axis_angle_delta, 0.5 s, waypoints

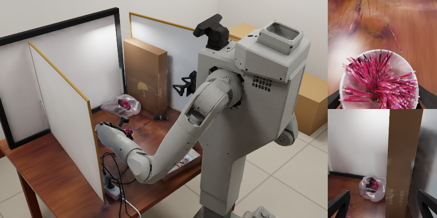R 440 -245 316, 100 1 5, 1 -100 2, 89. L 577 74 63, -9 -74 -67, -99 12 0, 70. Camera -518 1233 1337, 48 -67 -56, -81 -58 0

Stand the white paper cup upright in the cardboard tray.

right position: 0.0 0.0 0.0; rotation: -0.95 -0.04 -0.31 0.1
left position: -0.1 -0.2 3.2; rotation: -0.85 -0.26 0.46 0.4; gripper: 7.0
